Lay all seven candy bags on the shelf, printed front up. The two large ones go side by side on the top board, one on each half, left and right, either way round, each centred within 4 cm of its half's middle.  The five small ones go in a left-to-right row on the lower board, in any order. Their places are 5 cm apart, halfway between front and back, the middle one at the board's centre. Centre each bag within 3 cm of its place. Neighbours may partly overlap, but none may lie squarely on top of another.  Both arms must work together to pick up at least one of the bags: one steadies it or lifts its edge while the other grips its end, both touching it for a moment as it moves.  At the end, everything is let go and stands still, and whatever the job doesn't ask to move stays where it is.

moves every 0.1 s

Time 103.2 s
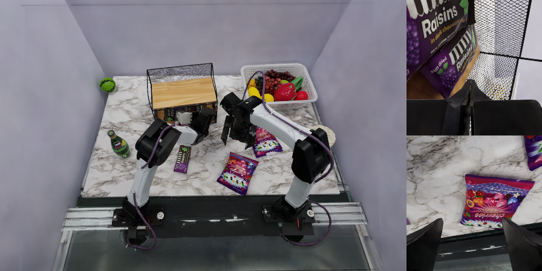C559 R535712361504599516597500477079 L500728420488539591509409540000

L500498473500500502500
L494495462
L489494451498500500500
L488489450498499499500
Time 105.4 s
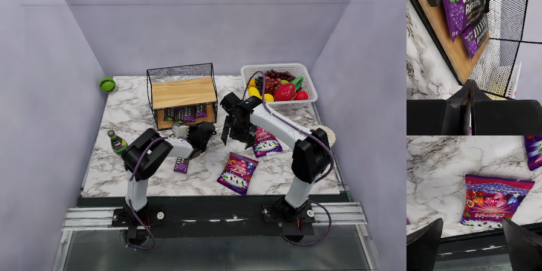C559 R535712361504599516597500477079 L497725398487541590509410543005

L489474494515498496517
L489463496520498495507
L487455498523498494519
L485450500524498494513
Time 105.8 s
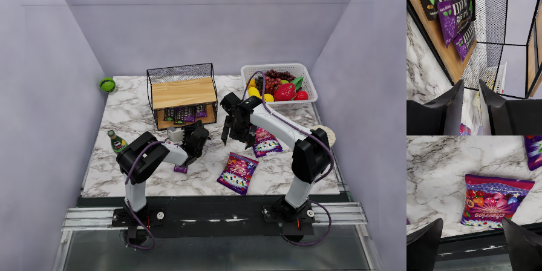C559 R535712361504599516597500477079 L492719395487529595506405530025

L480445502525498493527
L475441505525498493519
L474445511522499494520
L472451518520499495508
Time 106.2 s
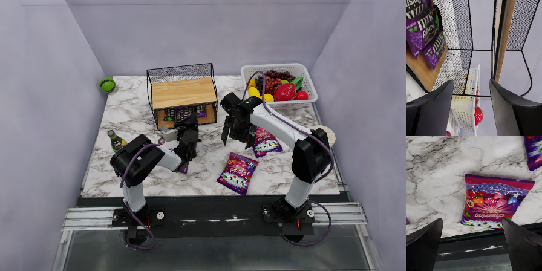C559 R535712361504599516597500477079 L485706395485511598500401511051

L480465524514500498505
L489478525509502500500
L497488525505504501500
L502492527504504501500
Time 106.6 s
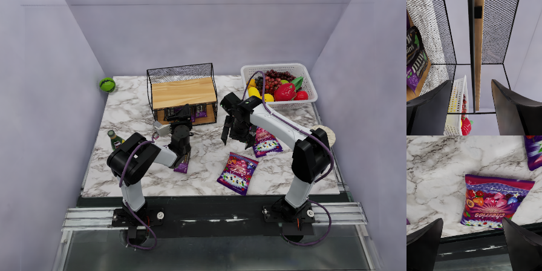C559 R535712361504599516597500477079 L479700400482503598498400503054

L505494523503504501493
L507497516502504501493
L506498511502504501486
L506498510502504501486
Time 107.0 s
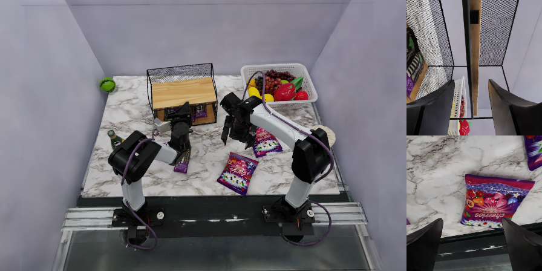C559 R535712361504599516597500477079 L479700403483503599497400502042

L505498510502503501486
L505498510502503501492
L504498508502502501500
L503497505
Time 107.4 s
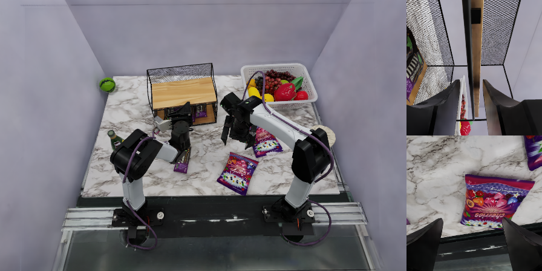C559 R535712361504599516597500477079 L480700405485502599498400502031

L502496502
L501497501
hold
L499500500500500500493
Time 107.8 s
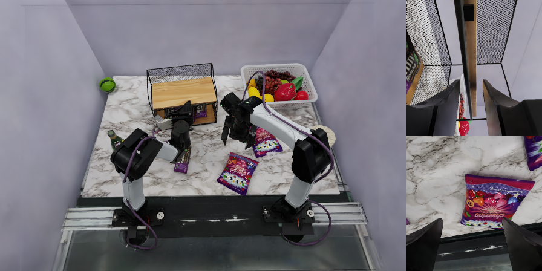C559 R535712361504599516597500477079 L481699405486500599498400500030

L499501499500500500493
L499501499500500500486
L499501499499500500486
L500502499499500501487
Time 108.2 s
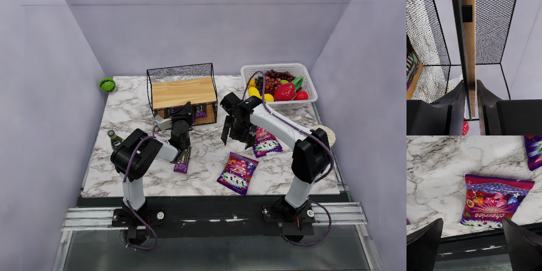C559 R535712361504599516597500477079 L481699406486500599498400500013

L500502499499500501491
L500501496499500500492
L500501494499500500495
L500501492499500500495
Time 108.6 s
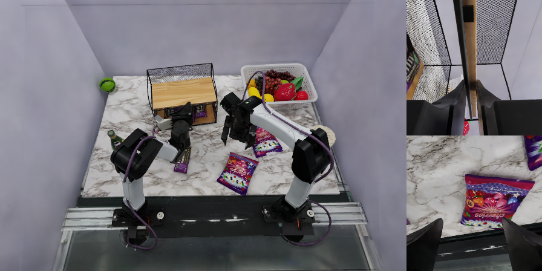C559 R535712361504599516597500477079 L481699406486500599498400500013

L501501490
L501501488
L500501486
L499501484
L501500483
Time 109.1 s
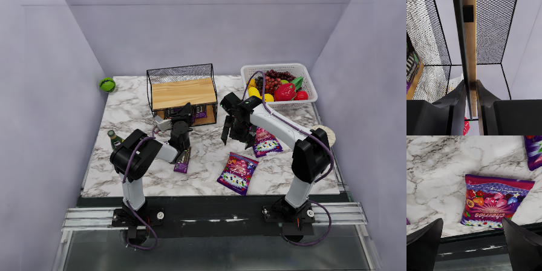C559 R535712361504599516597500477079 L481699404487500599499400500013

L501500485
L501500487
L501500489
L501500490
L501500490
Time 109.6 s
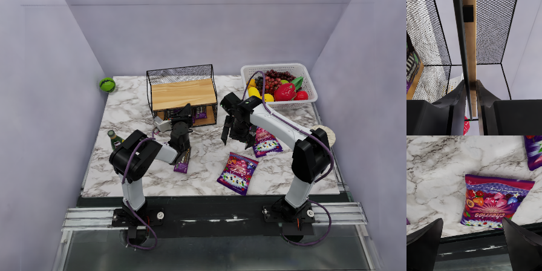C559 R535712361504599516597500477079 L481699403486501599499400500013

L501501490
L501500491
L501500495
hold
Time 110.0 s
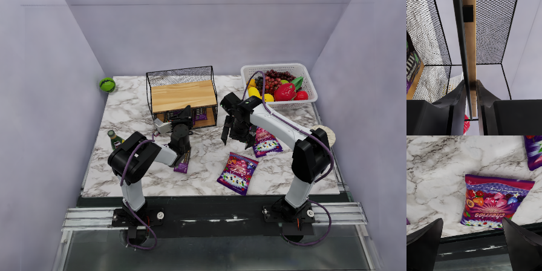C559 R535712361504599516597500477079 L481699401486501599499400501013

hold
hold
hold
L500502500500500500514
L500503501500500500508
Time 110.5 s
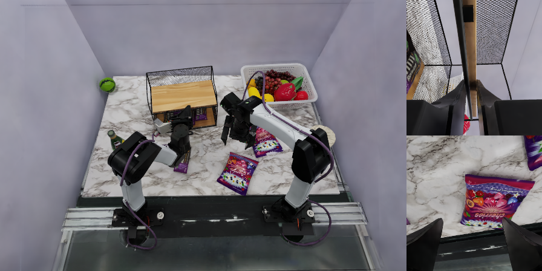C559 R535712361504599516597500477079 L481699401486501599499400501018

L500503500500500500531
L500503500500500500522
L501503490500500500518
L502503480
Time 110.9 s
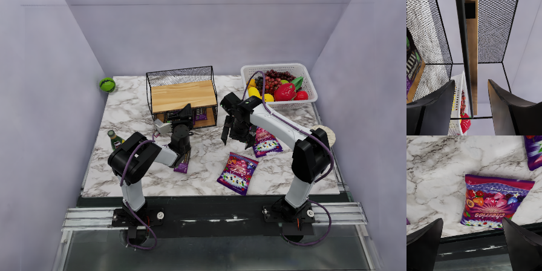C559 R535712361504599516597500477079 L481700399487502599499400502045

L508510473498500499494
L511512472496500498494
L517524482491500496485
L519539490486500497489
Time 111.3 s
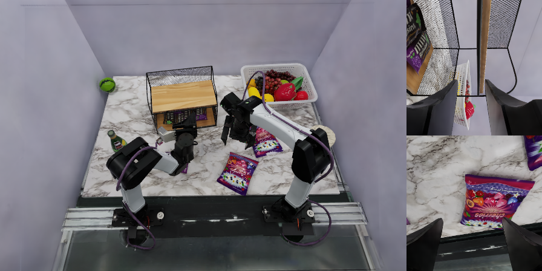C559 R535712361504599516597500477079 L487703391490507599499400507033

L521550501481501498489
L523555510479503498500
L525556516479504498500
L525557517478505498500
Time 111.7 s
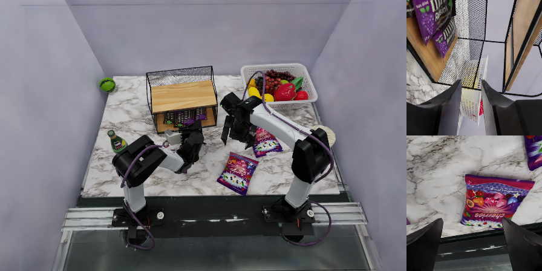C559 R535712361504599516597500477079 L494716392493524597497403524026

L520551519481504499500
L514542522484503499500
L506533524488501499500
L501527525491500499500
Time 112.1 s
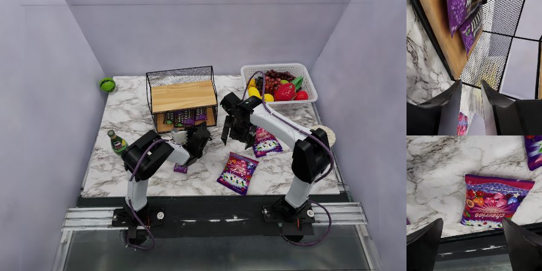C559 R535712361504599516597500477079 L499726396498537593498407537026

L500520519494499499500
L500514514496499499500
L499509510
L499507510
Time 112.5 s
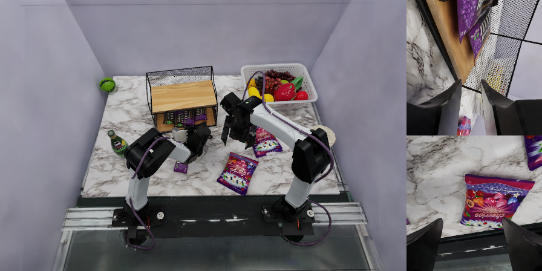C559 R535712361504599516597500477079 L499729397498541591498409541026

L498506510
L498505511
L498504509
L498503505
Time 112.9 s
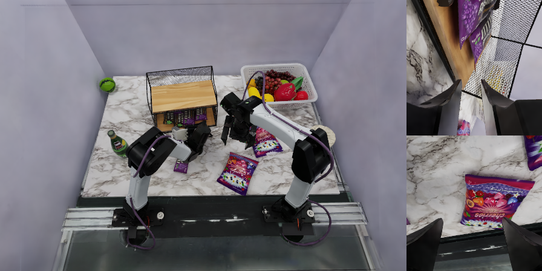C559 R535712361504599516597500477079 L499730400497541591497409541026

L499501502
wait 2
L498500506
L496501512
L495501516
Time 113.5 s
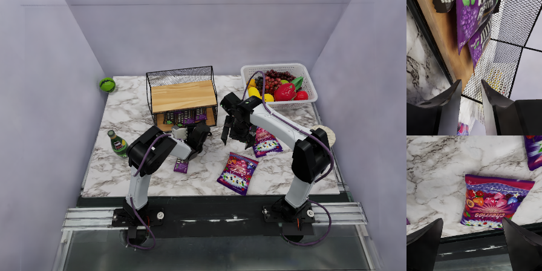C559 R535712361504599516597500477079 L498730402497542591495409542026

L495501516
L498500513
L500499511
L500499510501502502500
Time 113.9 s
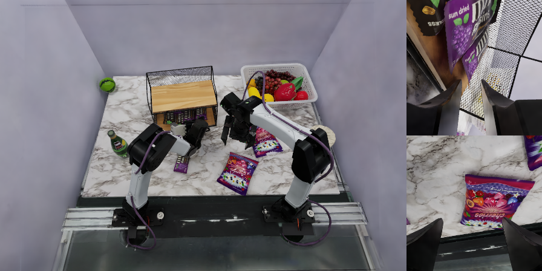C559 R535712361504599516597500477079 L496730407496542591494409541026

L499500510501502503500
L499501507500502503500
L501500504500502502500
L502498501501502502474
